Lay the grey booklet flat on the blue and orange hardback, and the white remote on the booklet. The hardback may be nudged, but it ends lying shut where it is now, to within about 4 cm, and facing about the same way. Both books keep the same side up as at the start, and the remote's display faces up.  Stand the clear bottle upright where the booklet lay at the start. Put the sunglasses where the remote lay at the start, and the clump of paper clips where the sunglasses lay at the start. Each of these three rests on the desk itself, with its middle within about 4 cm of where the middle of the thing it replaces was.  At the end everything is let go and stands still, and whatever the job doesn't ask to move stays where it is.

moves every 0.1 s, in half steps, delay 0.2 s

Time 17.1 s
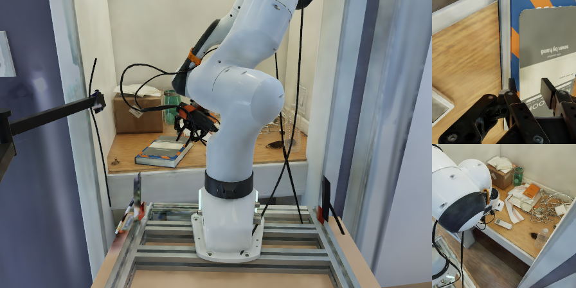C521 R466609541456588519415452523036e536470467

R497498503
R497498503
R497498503
R497498503
R497498503
R497498503
R513474499501496501500
R527448493503494500500
R541448491504476496500
R555462482506460489500
R564486479510438482507
R561500482513424476507
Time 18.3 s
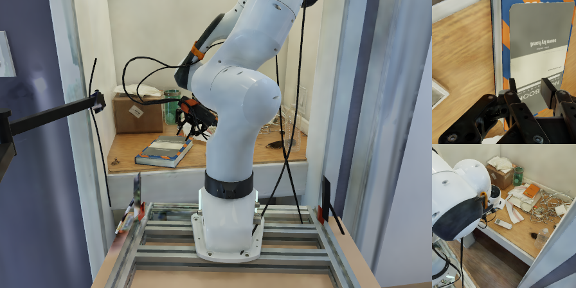C521 R469602543453586518415450517036e539469463

R558504491516414476508
R558504496516410476500
R559506501516408476506
R561508502516408476500
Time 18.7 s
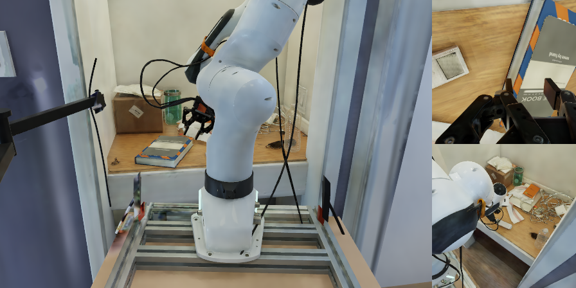C521 R476602541457590508411460480046e542468459

R562510504516408479508
R562510504516408479500
R562512504514408480507
R562512504516408479500
